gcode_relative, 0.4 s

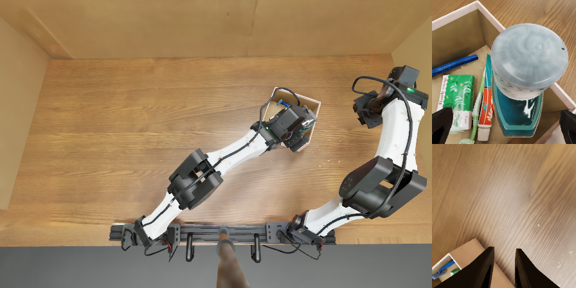R 378 -470 182, 30 -17 -94, -89 -41 -21, 22. L 353 -267 117, 36 -63 -69, -87 -50 0, 90. Camera 32 23 908, 32 0 -95, -2 -100 0

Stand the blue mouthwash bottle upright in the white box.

T2 G91 G1 X-22.8 Y33.2 Z36.8 A-0.1 B-0.1 C-0.2 S90.3
